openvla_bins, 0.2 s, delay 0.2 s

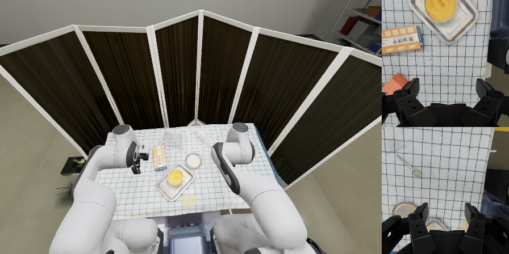R 212 210 945, -1 64 77, 14 76 -63, 55. L -291 220 913, 0 65 76, 6 76 -64, 85. Camera 1155, 1 -64 -77

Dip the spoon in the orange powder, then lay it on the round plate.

131 127 148 128 116 114 107 128 128 128 128 128 128 255
